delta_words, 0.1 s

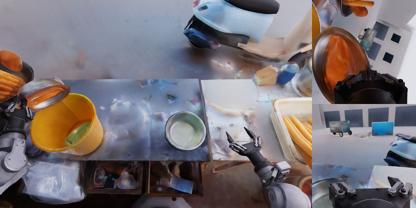R 343 700 261, -22 28 93, 97 2 23, 90. L -552 509 346, -32 8 94, -45 -89 -7, 12. Camera 974, -3 86 50, 100 3 0

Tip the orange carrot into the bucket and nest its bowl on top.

L right 10 down 11 near 18 tipaway 5 ccw 1 tipleft 3 close 12
